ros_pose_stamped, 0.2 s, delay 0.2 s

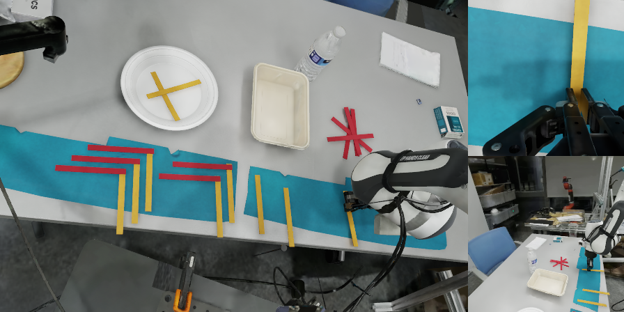R 480 -236 18, 0 0 -100, -34 94 0, 11. Camera 53 246 865, 45 -17 -88, 27 -91 31
pose: {position: {x: 0.4800, y: -0.2358, z: 0.0179}, orientation: {x: 0.172, y: -0.985, z: -0.002, w: 0.001}}
gripper: {position: 0.0113}

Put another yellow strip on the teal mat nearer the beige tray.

pose: {position: {x: 0.4797, y: -0.2357, z: 0.0184}, orientation: {x: 0.168, y: -0.986, z: -0.002, w: 0.001}}
gripper: {position: 0.0263}
